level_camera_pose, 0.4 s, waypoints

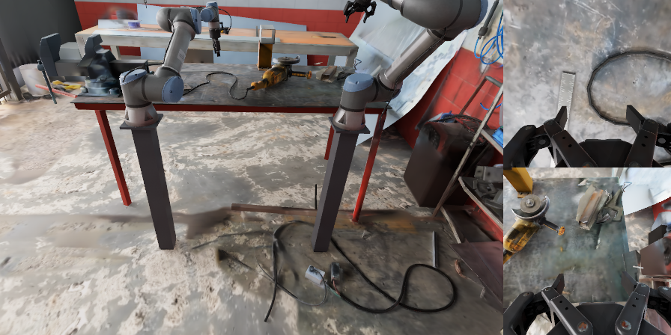R 543 193 1640, 0 89 46, 100 -1 1, 88. L -227 473 2073, 8 100 2, 29 0 -96, 87. Camera 1493, 1 57 82, 100 -2 0
R636548660500589546600499501088 L443618768508600502529500404087

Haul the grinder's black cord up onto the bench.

L451604756508600502529500404087
